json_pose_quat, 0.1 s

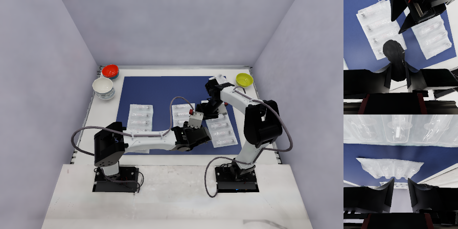R 297 -129 76, -5 25 -97, -98 -21 0, 43. L 182 -85 99, 67 -25 -70, -29 -96 6, 35. Camera -113 14 851, 48 0 -88, 0 -100 0
{"right": {"position": [0.297, -0.129, 0.076], "rotation": [0.082, -0.770, 0.625, 0.098], "gripper": 0.043}, "left": {"position": [0.182, -0.085, 0.099], "rotation": [0.084, 0.913, -0.123, 0.379], "gripper": 0.035}}

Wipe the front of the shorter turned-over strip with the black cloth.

{"right": {"position": [0.297, -0.126, 0.077], "rotation": [0.089, -0.766, 0.627, 0.110]}, "left": {"position": [0.191, -0.075, 0.093], "rotation": [0.047, 0.912, -0.107, 0.394], "gripper": 0.024}}
